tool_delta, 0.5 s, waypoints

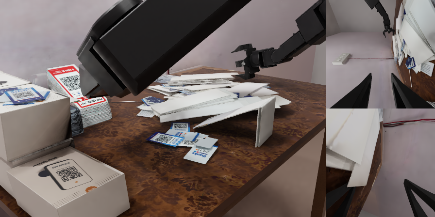R 316 288 1413, -62 28 73, -19 -96 21, 98. L -65 173 853, 55 0 84, 0 100 0, 38. Camera 358, 0 33 94, 100 1 0

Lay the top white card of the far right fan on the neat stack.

R500492502500500501502 L499500499500500500501
